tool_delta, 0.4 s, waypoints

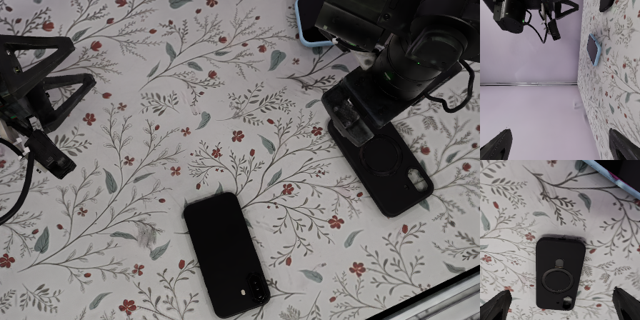R 163 656 243, -5 100 3, 80 2 60, 94. L -181 610 269, 90 -1 44, 0 100 1, 93. Camera 746, 1 97 26, 100 -1 0

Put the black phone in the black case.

R464494531499496513501 L500500500500500500501
